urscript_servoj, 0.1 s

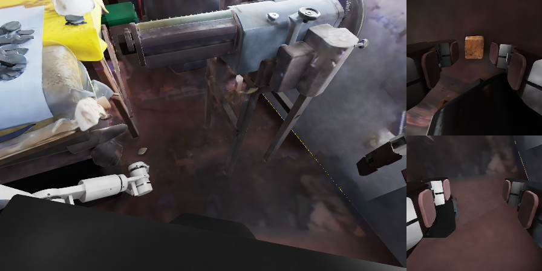R joints 2 33 27 -104 98 117 49, 363 -447 -102, 0 0 -100, -5 -100 0, 101. L joints -95 -82 141 -51 7 59 52, 401 491 -781, 9 30 -95, -95 31 0, 67. Torso joints 15. Base. Head 10 56. Camera 63 11 403, 55 10 -83, 17 -99 0
servoj([0.0298, 0.5693, 0.4661, -1.8079, 1.7152, 2.0391, 0.8614]) # right
rq_move(0) # right
servoj([-1.6655, -1.4386, 2.4684, -0.8858, 0.1218, 1.0272, 0.9005]) # left
rq_move(87) # left
set_torso([0.015])
set_base([0.000, 0.000, 0.0000])
set_head([0.1753, 0.9769])

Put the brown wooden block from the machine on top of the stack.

servoj([-1.6881, -1.4649, 2.4681, -0.8065, 0.1242, 0.9918, 0.8907]) # left
rq_move(88) # left
